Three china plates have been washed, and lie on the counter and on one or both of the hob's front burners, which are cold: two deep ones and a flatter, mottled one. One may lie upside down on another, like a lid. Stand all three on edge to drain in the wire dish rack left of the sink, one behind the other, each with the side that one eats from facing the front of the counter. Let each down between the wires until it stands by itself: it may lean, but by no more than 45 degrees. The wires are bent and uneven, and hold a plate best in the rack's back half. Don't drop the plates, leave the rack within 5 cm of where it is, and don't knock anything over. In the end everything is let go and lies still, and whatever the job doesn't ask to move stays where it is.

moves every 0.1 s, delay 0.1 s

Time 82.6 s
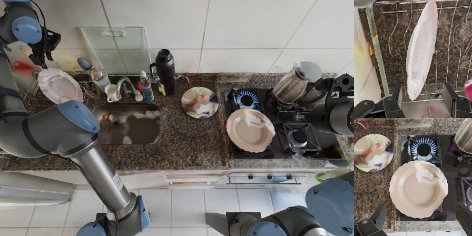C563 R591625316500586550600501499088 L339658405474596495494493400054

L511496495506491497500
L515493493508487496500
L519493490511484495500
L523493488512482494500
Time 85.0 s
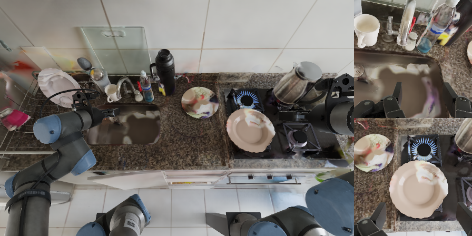C563 R591625316500586550600501499088 L428670345526573563595470495054

L526512478502494490500
L519509484502496492500
L511506490501497495500
L505502495
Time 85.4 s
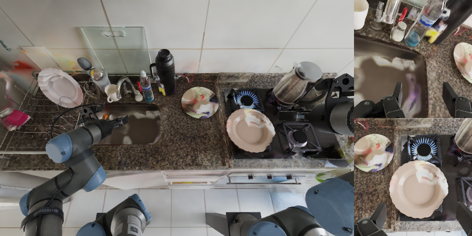C563 R591625316500586550600501499088 L437674338530568567591458501054

L501501498
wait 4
L502500502
L505500508500500497500
L510500517499499494500
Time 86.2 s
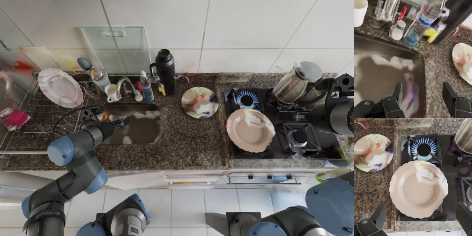C563 R591625316500586550600501499088 L438675338530568567590457502054

L516500526499499490500
L523503533498499488500
L530507539497499485500
L538513543495499484500
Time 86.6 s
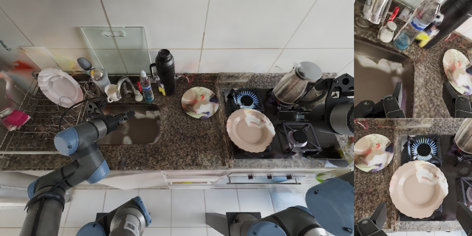C563 R591625316500586550600501499088 L444676347538565566584446504054

L546520544494499482500
L554528542493500481500
L560535537491500481500
L565541531490501482500
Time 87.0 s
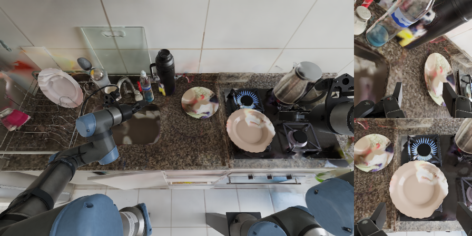C563 R591625316500586550600501499088 L461684363551559562570429510054

L568545523489501483500
L568548515490501483500
L564548507490501485500
L558546501490501487500
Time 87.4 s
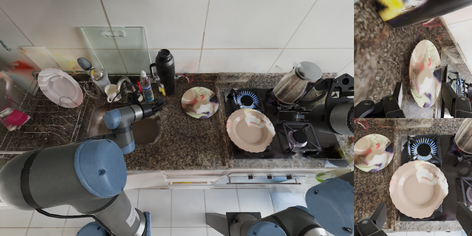C563 R591625316500586550600501499088 L484700371564554554553418519054

L549540497491502490500
L537531495493501492500
L523519495496501495500
L510508498
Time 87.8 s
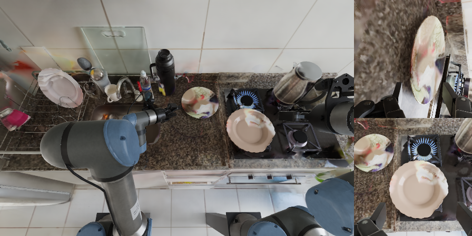C563 R591625316500586550600501499088 L501713370572551548543414527054

L503502500
hold
hold
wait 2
L502503501500500500472
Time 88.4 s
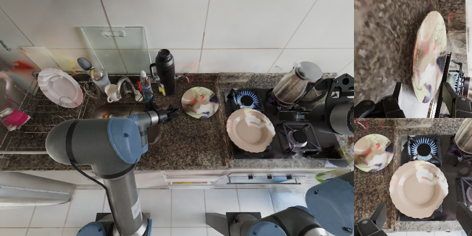C563 R591625316500586550600501499088 L503715370573550547542413527054

L503505502500500500472
L504509504500500500474
L505512506500500500491
L506514507
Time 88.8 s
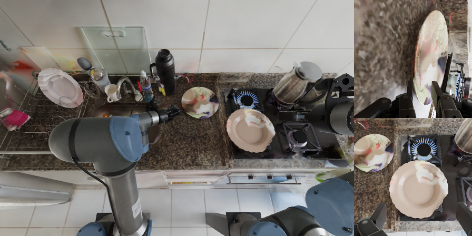C563 R591625316500586550600501499088 L504717371573550547542413527025

L506514507
L506513506
L507513506
L510510507
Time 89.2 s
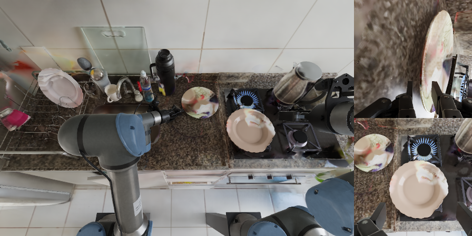C563 R591625316500586550600501499088 L506721373573550547542413527026

L511507508
L513504509
L513504509
L513504508
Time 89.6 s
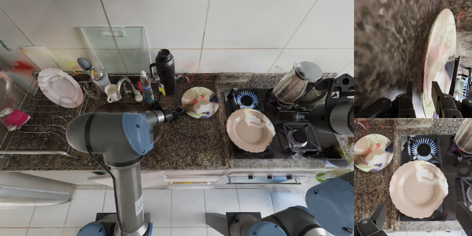C563 R591625316500586550600501499088 L510724376573550547542413527026

L512504507
L510503506
L509503506
L506503504
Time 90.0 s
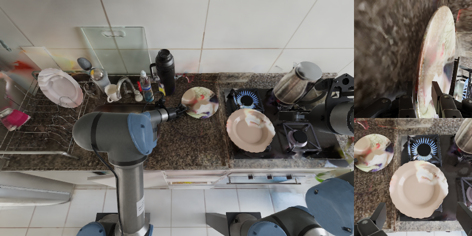C563 R591625316500586550600501499088 L514724379573550547542413527026

L505504503
L502504501499500501474
L501504500499500501474
L500503499499500500476
